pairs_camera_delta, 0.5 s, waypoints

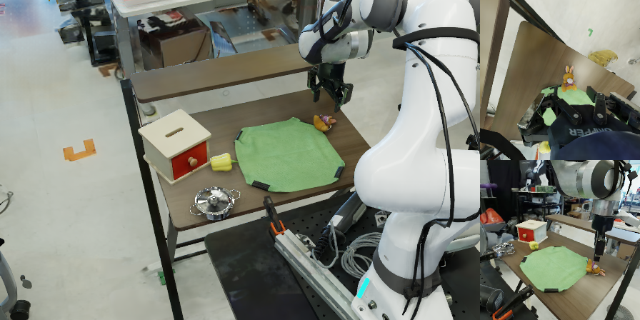R 261 -166 1579, 1 73 69, 74 46 -50, 73. Camera 1044, 0 -73 -68

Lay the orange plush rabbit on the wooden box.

position x=+0 y=+51 z=+48 rotation rx=+0.0 ry=-1.8 rz=-1.0 grip=-1
